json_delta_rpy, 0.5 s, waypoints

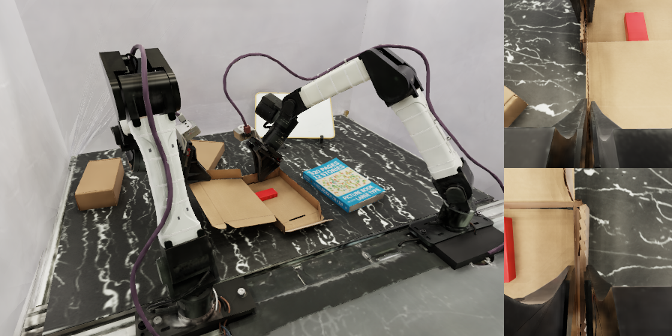R 367 39 25, -8 67 -73, 99 10 -2, 11. L 345 198 75, 9 -95 -29, -100 -9 0, 1. Camera -352 336 506, 80 -31 -51, -36 -93 0

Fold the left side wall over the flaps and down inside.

{"right": {"position": {"x": 1.0, "y": 0.1, "z": 3.3}, "rotation": {"roll": 0.2, "pitch": -0.3, "yaw": 0.1}, "grip": 0.00}, "left": {"position": {"x": -0.3, "y": 1.6, "z": 0.2}, "rotation": {"roll": -0.2, "pitch": 0.3, "yaw": 0.2}, "grip": 0.00}}
